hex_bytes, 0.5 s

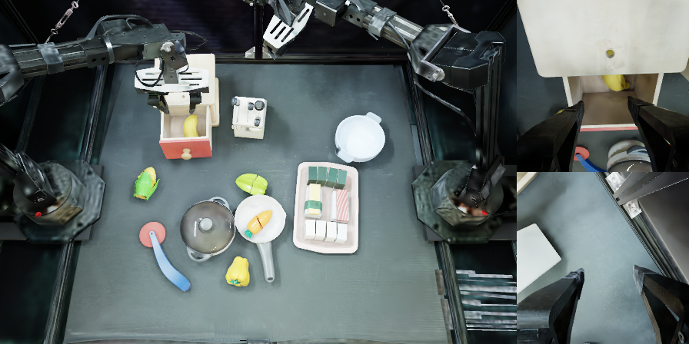R 58 757 658, -20 97 16, 58 -1 82, 48. L -176 769 488, -3 100 -1, 100 3 6, 45. Camera 900, 1 92 40, 100 -1 0

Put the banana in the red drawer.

80080080080080080034D8017F980C7F58037FD392
